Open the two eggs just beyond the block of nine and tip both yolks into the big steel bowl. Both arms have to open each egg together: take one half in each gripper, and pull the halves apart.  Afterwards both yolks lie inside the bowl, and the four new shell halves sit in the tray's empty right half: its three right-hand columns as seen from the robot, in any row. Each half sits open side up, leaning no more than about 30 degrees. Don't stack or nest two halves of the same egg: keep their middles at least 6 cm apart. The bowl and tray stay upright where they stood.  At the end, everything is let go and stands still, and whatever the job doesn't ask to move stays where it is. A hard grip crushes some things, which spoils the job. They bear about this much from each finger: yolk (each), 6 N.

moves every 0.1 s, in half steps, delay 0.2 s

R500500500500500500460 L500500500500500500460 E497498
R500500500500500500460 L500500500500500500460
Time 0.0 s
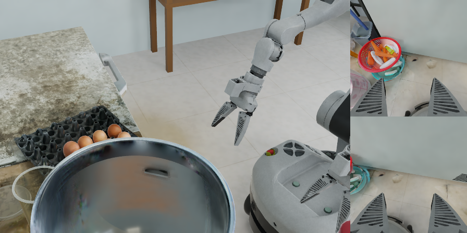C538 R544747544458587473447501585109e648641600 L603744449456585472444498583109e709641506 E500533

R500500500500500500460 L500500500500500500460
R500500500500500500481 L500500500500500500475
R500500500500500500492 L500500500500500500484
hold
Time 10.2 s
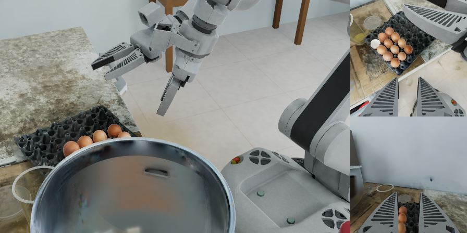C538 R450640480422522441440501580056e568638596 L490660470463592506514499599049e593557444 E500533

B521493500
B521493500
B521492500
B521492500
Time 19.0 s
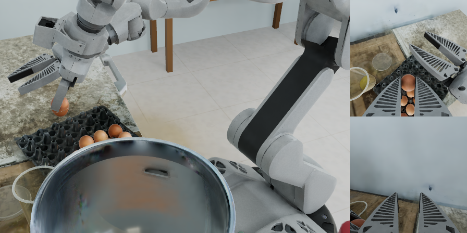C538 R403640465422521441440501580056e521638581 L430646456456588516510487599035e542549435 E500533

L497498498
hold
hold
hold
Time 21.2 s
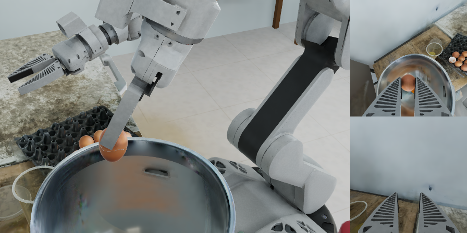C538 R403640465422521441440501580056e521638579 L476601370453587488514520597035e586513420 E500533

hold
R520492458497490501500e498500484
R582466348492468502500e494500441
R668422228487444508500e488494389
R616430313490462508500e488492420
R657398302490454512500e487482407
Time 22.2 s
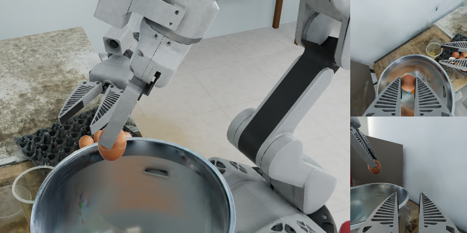C538 R464613393469506405405496531056e518633551 L476601370453587488514520597035e586513420 E500533

R584462445499480509500e497484465
R509490489
R497504501
R497504501
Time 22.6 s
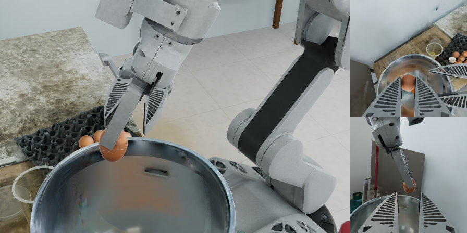C538 R479607384480504402402491519056e518631545 L476601370453587488514520597035e586513420 E500533

R497504501
R497504501
R497504501
R497504501
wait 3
R497502491e501496491
R489504466e498484470
R485500440499500497500e497472450
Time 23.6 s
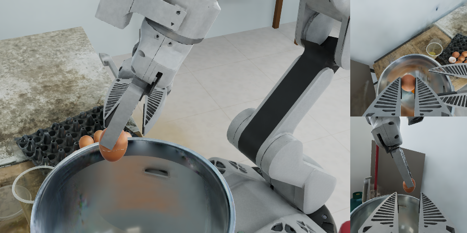C538 R478608383480505402402490519056e518630543 L476601370453587488514520597035e586513420 E500533

R491488427e497464440
R498484431e499464444
R502482453494498501500e500474464
R504482479e501488484
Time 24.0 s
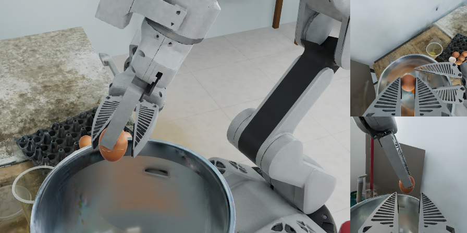C538 R475610371480507402402491520056e517625535 L476601370453587488514520597035e586513420 E500533

R506486494
R506488499
R504490498
R504490498
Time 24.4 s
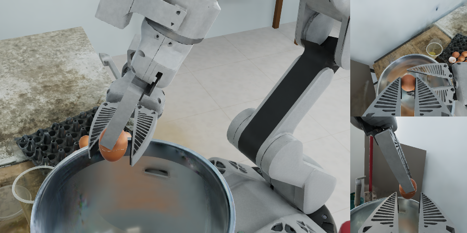C538 R475609368480506402402491520056e517623532 L476601370453587488514520597035e586513420 E500533

R504490498
R503494499
hold
hold
hold
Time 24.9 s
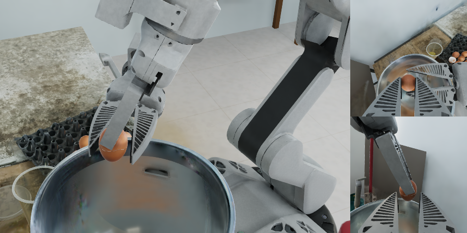C538 R475608368480504402402491519056e517623531 L476601370453587488514520597035e586513420 E500533

R504498501
R506496502
R503498502500500500495
R499506502501500498495
R499510502501500498495
R499508502503500499495
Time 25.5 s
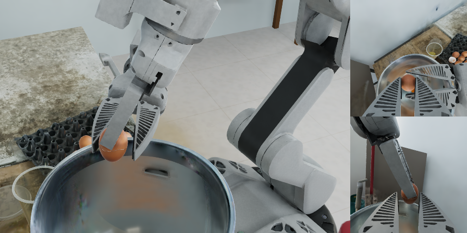C538 R476606368481503402402491519050e518623532 L476601370453587488514520597035e586513420 E500533

R497508501503500499495
R499508502501500498495
R500506500501500498495
R500504500501500498495
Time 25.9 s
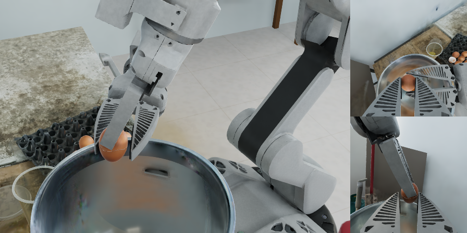C538 R476607368481504402402491519042e517623532 L476601370453588489514520597035e586513420 E500533

R500504500501500498495
R503502499500500500495
R503502499500500500495
R501502498500500500495
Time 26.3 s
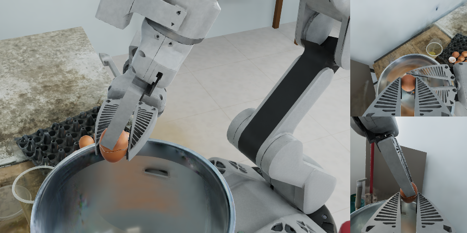C538 R476607368481504402402491519040e517623532 L476601370453588489514520597035e586513420 E500533

R501502498500500500508
R502500501
hold
hold
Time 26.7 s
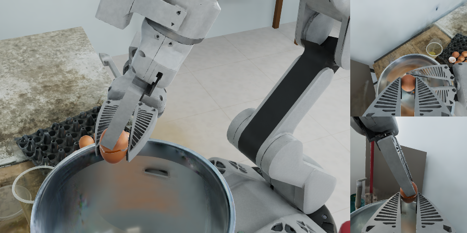C538 R476608368480504402402492519040e518623532 L476601370453588489514520597034e586513420 E500533

hold
L502488504
L504476505
R502500501 L507470507
L508472506
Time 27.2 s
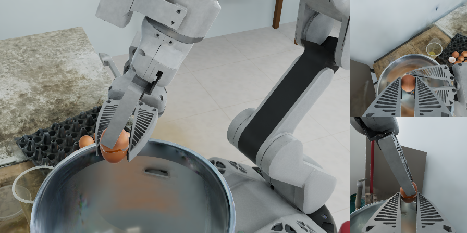C538 R476608368481504402402491519040e518623532 L476599371453587489515520597034e587512421 E500533

L508474506
R499498502 L508476506
L508480503
R499502502506500528500 L506482502
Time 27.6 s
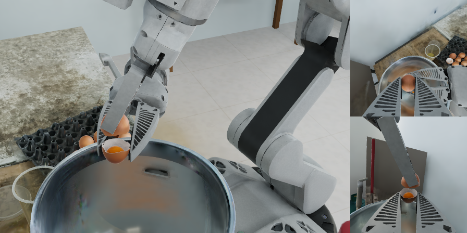C538 R477607368481504402402491519040e517623532 L476594372452587489515520597034e588510422 E500533

R499502502511498553500 L506484502
R492488502509498559500 L507484500
R493480500505498547500 L507488500
R497480498505498544500 L507490500
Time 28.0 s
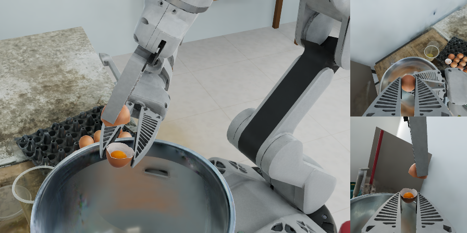C538 R477610369480506402410460516040e512622534 L477591373452587489515520597034e588508423 E500533

R499482497505496547500 L507490500
R498480499505496544500 L506490499
R498480499504496541500 L506490499
R501482498503496538500 L506492499
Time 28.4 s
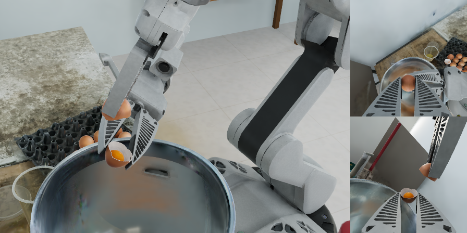C538 R476610369480505402424436512040e506620536 L477589374452587489515520597034e589508424 E500533

R503482499502498523500 L506494499
R504484498502498526500 L506494499
R504492498505498537500 L506494499
R494492501506498538500 L507494497
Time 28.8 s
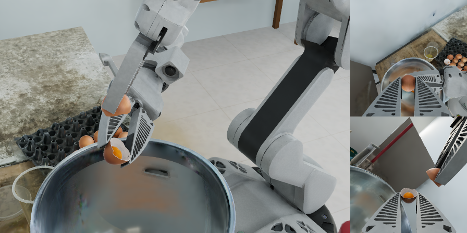C538 R478608369481503402442419508040e501617537 L477588374452587489515520597034e588507424 E500533

R490490501506500535500 L507494497
R493490500506500535500 L506494499
R496492499505498532500 L506494499
R494490498506498538500 L506494499
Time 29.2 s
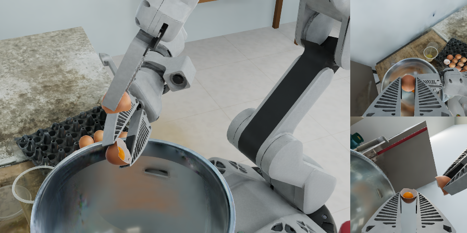C538 R477608369481503402464407504040e497614538 L477587374452587489515520597034e589506425 E500533

R496492499507498543500 L506494499
R493490500508500546500 L506496499
R490490501508500546500 L506496499
R493486500505500539500 L507494497
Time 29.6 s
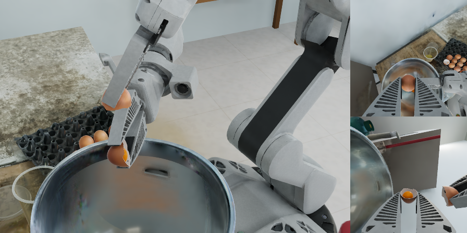C538 R478609369482503402490401499040e493610539 L477586375452587489515520597034e589506425 E500533

R493488500510498564500 L507494497
R494490498517496593500 L506494499
R485478497509500559500 L506498499
R482470498499502516500 L506500499
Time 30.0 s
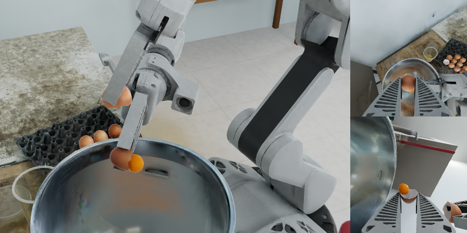C538 R479611369483504401537408490040e488605539 L478585375453587489515520597034e589506425 E500533

R494490498 L506500499
R498494499 L504500498
R498494499
R500494500
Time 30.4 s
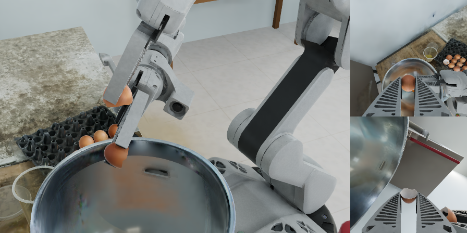C538 R477608369482503402543410489040e486601538 L478585375453587489515520597034e589506425 E500533

R500496500
hold
hold
hold
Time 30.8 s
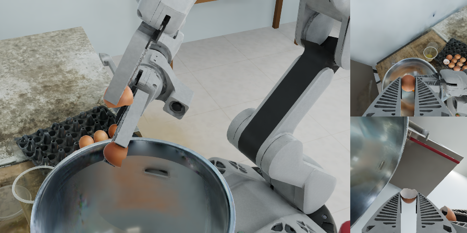C538 R477607369482503402543411490040e486602539 L478585375453587489514520597034e589506425 E500533

hold
R503500499499500497500e502502501
R508498503496500485500e507514504
R513498509490500467500e516530508
R514504514484502451500e525548517
R508508524480504439500e534560520
R488508536477508430500e543568529
R464516551475514421500e551574536
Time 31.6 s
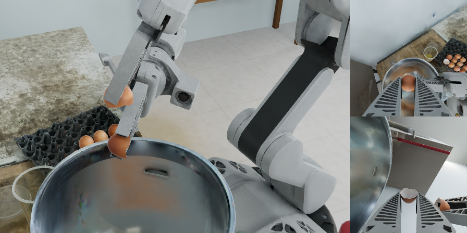C538 R478604371481497402513401501040e490609541 L478585375453587489514520597034e589506425 E500533

R440530568474520416500e559578541
R415546588473524415500e565578550
R395570608473530415500e572574557
R381598630474536416500e576570562
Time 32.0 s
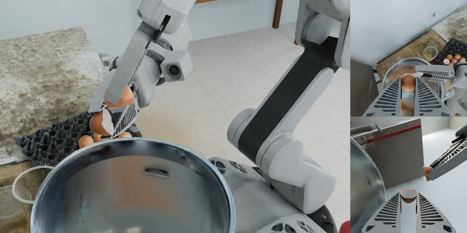C538 R465603384465491407458412524040e501622549 L478585375453587489514520597034e589506425 E500533

R379620650476540420500e579562569
R386640669480542425500e580554572
R398652682483542431500e580546575
R418658688488542439500e577536575
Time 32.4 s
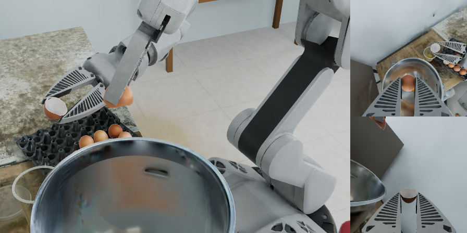C538 R437621414437502422430454555040e515634561 L478585375453587489514520597034e589506425 E500533

R442654685492538447500e572528572
R462640674495534453500e566520567
R478622656497530462500e557512559
R492598631498526470500e549508549
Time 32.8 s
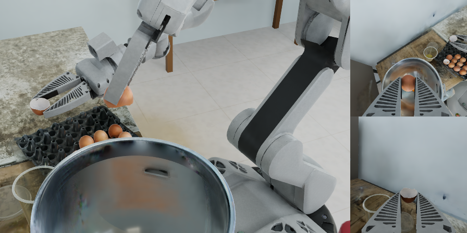C538 R420650456421525444440489579040e529640575 L478585375453588489514520597034e589506425 E500533

R500574598500518478500e536504536
R505548558502510487500e523502523
R506526523502504494500e511500509
R506512506
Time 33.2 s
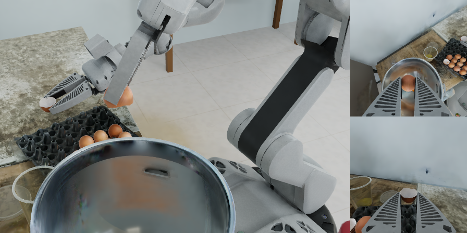C538 R418661472419535452448496585039e535642582 L478585375453588489514520597034e589506425 E500533

R502506504
R502506504
R503506502
R503506502
R502504501
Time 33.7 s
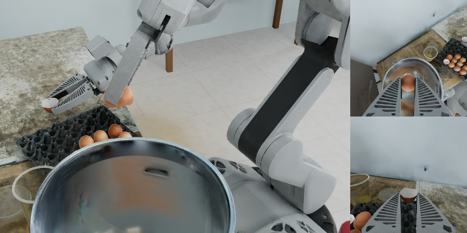C538 R419662473419535453448496585039e536642582 L478585375453588489514520597034e589506425 E500533

hold
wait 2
R498510499498498499500e501500503
R495536497496496499500e503500509
R493560493493494503500e504498515
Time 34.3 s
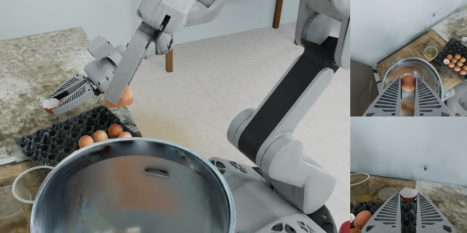C538 R419665473420536452447497585039e536642583 L478585375453588489514520597034e589506425 E500533

R495574497494492506500e506498521
R499574502496488507500e506498521
R504562505497488508500e505498518
R507540504498492506500e504498512
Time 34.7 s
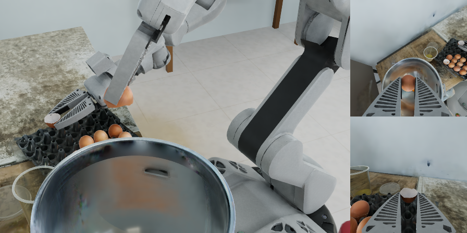C538 R418678473422533446443499582039e537641586 L478585375453588489514520597034e589506425 E500533

R504512501e501500506
R502496497
R501496496
R501496496
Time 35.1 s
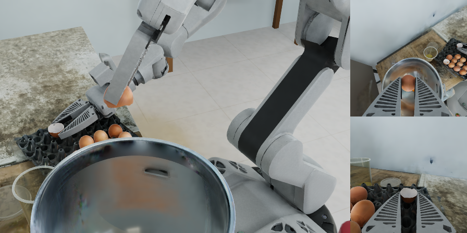C538 R419683474423531444440498580039e537641588 L478585375453588489514520597034e589506425 E500533

R502496497
R502496497
R499496497
hold
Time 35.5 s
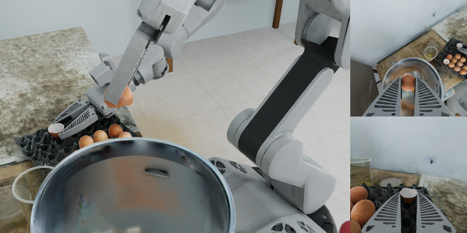C538 R419683473423531443440498580039e537641588 L478585375453588489514520597034e589506425 E500533

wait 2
R501496498
R504496498
R504496498500500500517
R502500501500500500517
R501502503500502500509
hold
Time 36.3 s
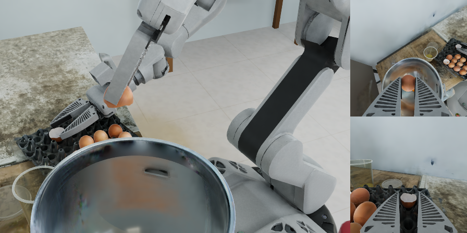C538 R419682472423530443440498580054e538641588 L478585375453588489514520597034e589506425 E500533

hold
hold
hold
R501496498498500499500e500500500
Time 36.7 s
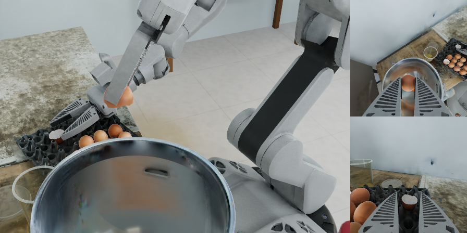C538 R419682473423530443440498580055e538641587 L478585375453588489514520597034e589506425 E500533

R508484488491502496500e504500498
R515462474479504491500e509502494
R524442461468504486500e514504490
R529424457462506482500e519504486
R532410459455510477500e523504484
R534398460447512472500e527504482
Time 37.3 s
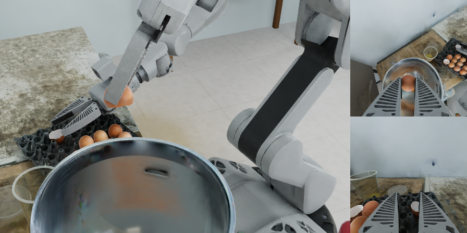C538 R425670465424525440445524580055e541642585 L478585375453588489514520597034e589506425 E500533

R537394462443512467500e529504478
R535390468441512463500e533502476
R534392477438512459500e534502474
R537398484437512454500e537500474
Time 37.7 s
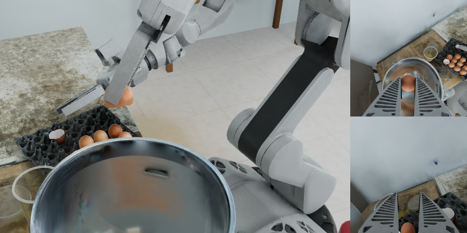C538 R432649458424519438464567565055e547642581 L478585375453588489514520597034e589506425 E500533

R539404488437510451500e537498474
R542410492439506447500e537498474
R545420494441504444500e538496472
R549422492443502445500e538494472
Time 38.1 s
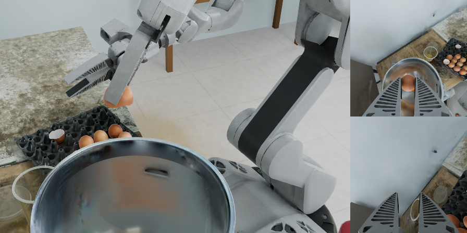C538 R441630455428519434498596529055e554642575 L478585375453588489514520597034e589506425 E500533

R557428487445498445500e535494473
R562432486449492447500e534492474
R565432485452490449500e533492476
R565434488459488454500e529492478
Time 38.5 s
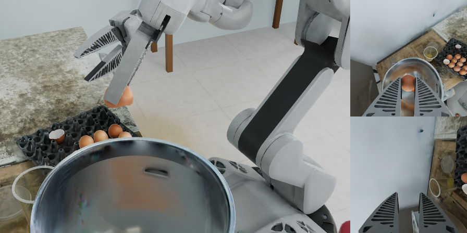C538 R453616452438519424537593494055e560641570 L478585375453588489514520597034e589506425 E500533

R567432486462486460500e526492479
R564436487466486465500e524492482
R557444490472486470500e518492483
R548452493478488476500e514494486
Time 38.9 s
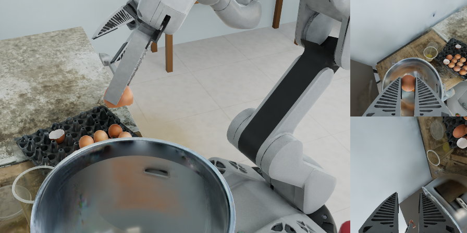C538 R465605449450515415560577478055e565639567 L478585375453588489514520597034e589506425 E500533

R535460497484492485500e511496491
R523476498489494491500e506498494
R510490499496496495500e502498497
hold
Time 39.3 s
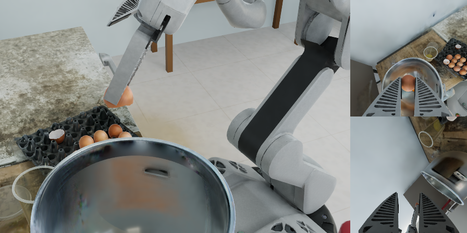C538 R473598448458510410571566474055e567638565 L478585375453588489514520597034e589506425 E500533

R497496501
R494494501
R496494502
R496498502
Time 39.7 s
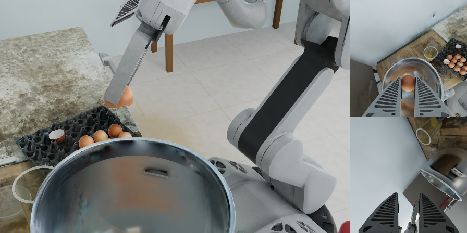C538 R474598448458511410572565475055e568638564 L478585375453588489514520597034e589506425 E500533

hold
hold
L493516522509506501500e500508493
L473556581527518506500e502530472
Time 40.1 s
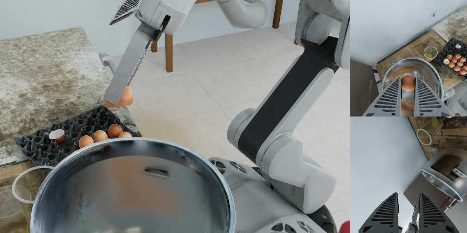C538 R473597448458510410572565474055e568638564 L478585375453588489514520597034e589507424 E500533

L453592651548532515500e507560450
L453598704567538523500e513584437
L468568714575538528500e521600435
L485524689574532533500e530604441
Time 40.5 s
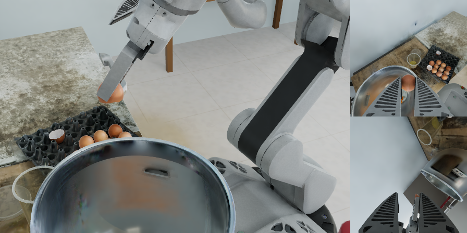C538 R473597448458510410572565474055e567638564 L470598402446580525533493594034e591516418 E500533

L502490645566522534500e536596452
L510476593552512530500e537576467
L511476548533506519500e524546482
L506490516513502509500e510520492
